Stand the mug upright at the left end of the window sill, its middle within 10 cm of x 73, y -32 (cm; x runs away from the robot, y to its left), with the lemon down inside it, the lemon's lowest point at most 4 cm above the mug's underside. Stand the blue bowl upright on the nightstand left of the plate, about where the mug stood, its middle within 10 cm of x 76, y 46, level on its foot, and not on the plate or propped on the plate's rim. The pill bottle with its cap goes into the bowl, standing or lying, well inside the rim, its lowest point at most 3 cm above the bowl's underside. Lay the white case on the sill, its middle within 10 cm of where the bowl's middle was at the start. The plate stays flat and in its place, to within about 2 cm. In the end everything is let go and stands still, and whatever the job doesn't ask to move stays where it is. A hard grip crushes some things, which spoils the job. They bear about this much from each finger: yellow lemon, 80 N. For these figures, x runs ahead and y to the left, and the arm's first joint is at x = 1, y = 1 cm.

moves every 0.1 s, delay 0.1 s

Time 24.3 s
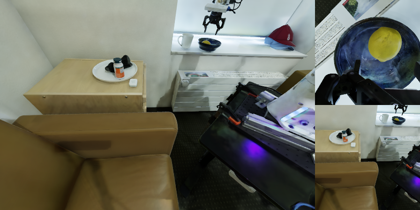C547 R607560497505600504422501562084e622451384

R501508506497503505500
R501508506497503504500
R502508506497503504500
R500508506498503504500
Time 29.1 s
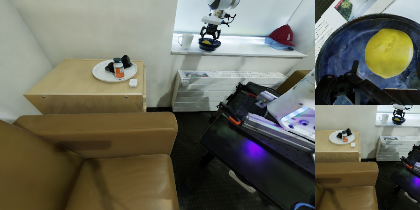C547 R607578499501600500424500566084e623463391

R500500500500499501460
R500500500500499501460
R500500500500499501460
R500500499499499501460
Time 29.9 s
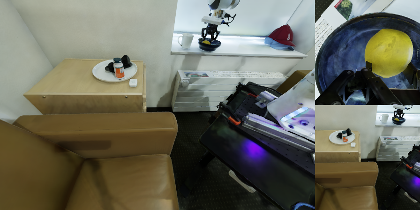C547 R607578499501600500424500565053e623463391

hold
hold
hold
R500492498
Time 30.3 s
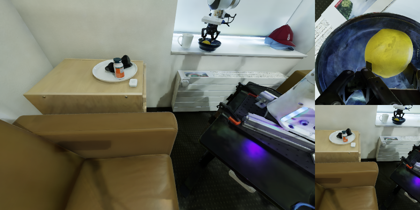C547 R607578500500600500424500564053e623463391

R500484498
R500470498501498500490
R498458498503496500490
R497447497507490499490
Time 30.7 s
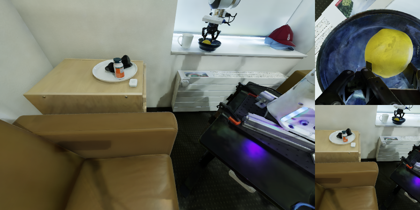C547 R607574501500600502422499563053e624460390

R497442494510484498490
R496441491512480497490
R494444489514479497490
R488452489514478497490
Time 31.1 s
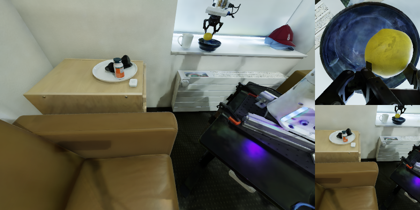C547 R606559504500599513412494547053e624453385

R482460489515478496490
R475469491515477496490
R470476492516477496490
R464482494516477497490
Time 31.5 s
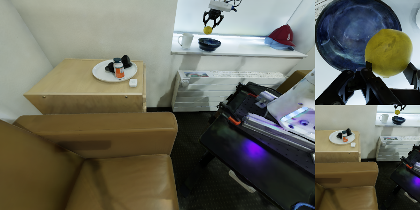C547 R599553505498597525404491528053e624446381

R460486496516477497490
R456488497516477496490
R453489499516477496490
R451489500516477496490
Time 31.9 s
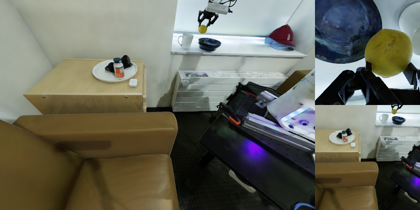C547 R587552506494592538400491504053e622445380

R452490501515479497490
R464492501512484498490
R469493502511486498490
R473493503510487499490
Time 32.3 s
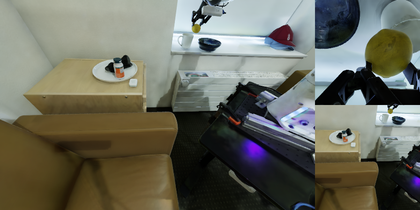C547 R576551507488588546401494486053e620446380

R474493503510488499490
R475493502509489499490
R478493501507491499490
R480492501507492500490
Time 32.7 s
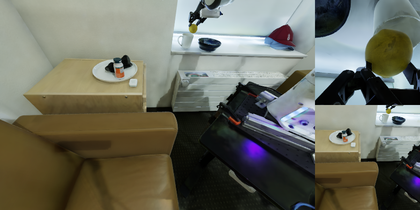C547 R571552508485585550403497476053e619447381

R482491502506493500490
R483491502506494500490
R483491502506494500490
R482491503506494500490
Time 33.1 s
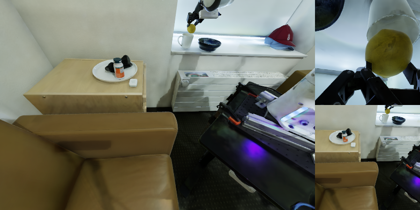C547 R568552509483584552404498471053e619448382

R483491503506494500490
R486492502505496500490
R488492502504497500490
R490491501504498500490
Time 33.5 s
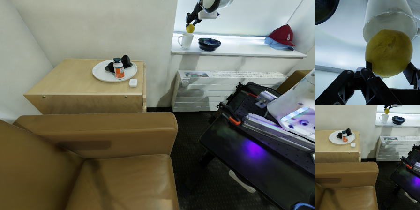C547 R566552509481583553405499468053e619449382

R491491501504498501490
R491491501504498501490
R494493500503499500490
R497495499
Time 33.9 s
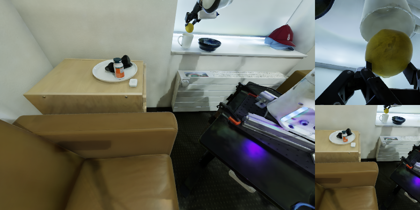C547 R564550510480581554406500466053e618449382

R499497499
R502498499
R503498499
R503498499
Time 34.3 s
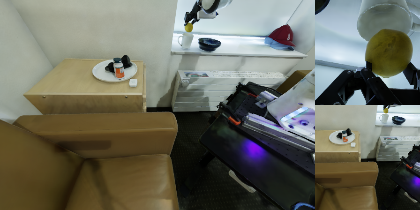C547 R563550510480581555406500466053e617449382

R502498499
R501498498
R500498498
R500499498
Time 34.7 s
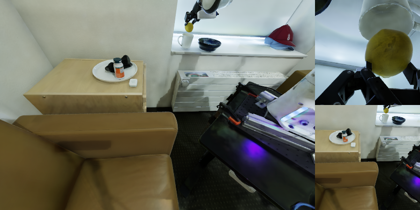C547 R563549510480581556406500466053e617449382

R501500498
R501501498
R501501498
R501501498
R502508496503500501490
R504515494507500503490
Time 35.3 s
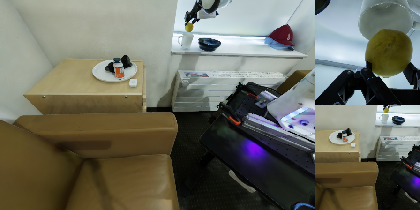C547 R564550510480581556406500466053e617449382

R503523494509500504490
R502527495508500504490
R499527497507499503490
R496524500506499503490
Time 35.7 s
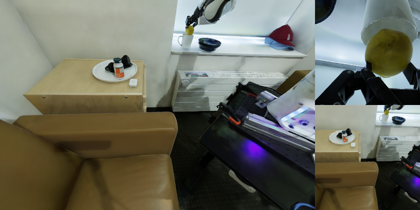C547 R566555507479576562406501467053e613450382

R495520502505499503490
R495517504504499502490
R496516505503499502490
R496516505503499502490
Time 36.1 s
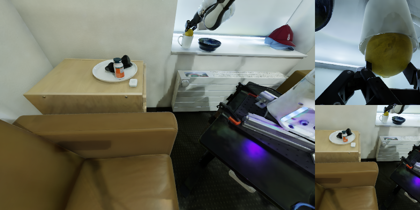C547 R566559507478573564406501467053e610453383

R496517505503500502490
R496518505503500502490
R496516504
R496513505
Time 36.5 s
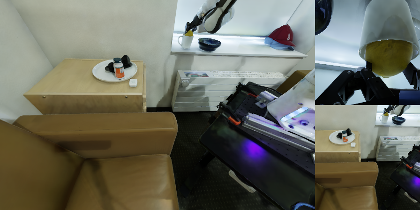C547 R565562506477572565406501467053e608454383

R496510505
R497508506
R497507506
R496507506501500501515
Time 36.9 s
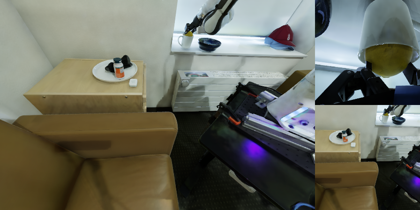C547 R566562506477572566406500467053e608455383

R496507506501500501515
R496506505501499500515
R497504504501499500509
R499502502
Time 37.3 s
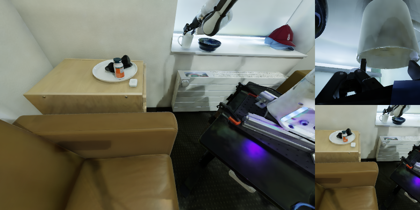C547 R565564508476571566406499467068e607457384

hold
hold
hold
hold
